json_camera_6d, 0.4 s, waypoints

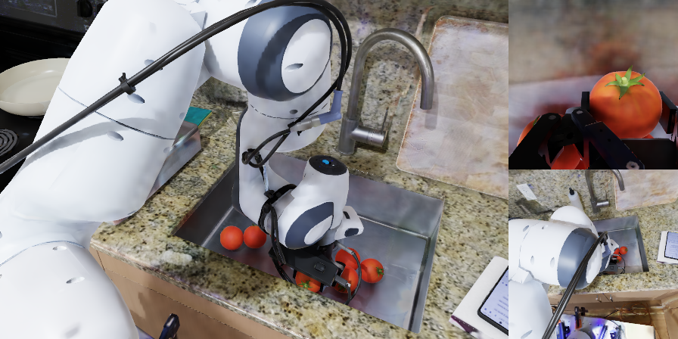R 128 257 952, 0 78 63, -84 -34 42, 62. Camera 825, 0 -77 -63
{"arm": {"position": [0.128, 0.257, 0.952], "rotation": [-0.536, 0.532, -0.655, -0.844, -0.340, 0.415], "gripper": 0.062}}

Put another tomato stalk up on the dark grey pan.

{"arm": {"position": [0.127, 0.257, 0.950], "rotation": [-0.544, 0.529, -0.652, -0.839, -0.343, 0.422], "gripper": 0.022}}
